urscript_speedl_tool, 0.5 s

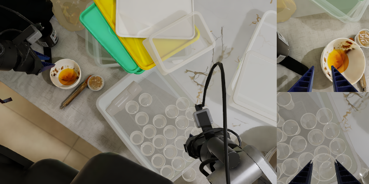R 177 948 100, -16 88 44, 95 1 32, 39. L -290 990 340, 56 80 22, 61 -22 -76, 33. Camera 1065, 0 97 23, 100 0 0

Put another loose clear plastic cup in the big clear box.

speedl(in_tool([0.116, -0.026, 0.080, -0.12, 0.01, 0.22]), a=5) # right
rq_move(164) # right
speedl(in_tool([0.000, 0.000, 0.000, 0.00, 0.00, 0.00]), a=5) # left
rq_move(175) # left
